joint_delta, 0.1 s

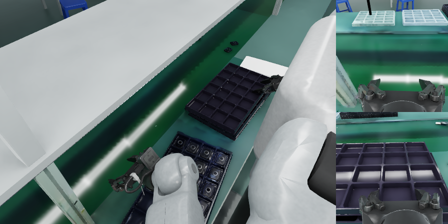R joints -24 -17 -95 109 79 46 8, 207 -525 76, 76 -3 -64, -4 -100 -1, 79. L joints 54 -23 17 -132 -79 14 -59, 416 225 161, 77 0 -64, 0 -100 0, 89. Camera 74 453 826, 39 -57 -72, -83 -56 0

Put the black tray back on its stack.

R557492443467522503463460 L500500500500500500500501
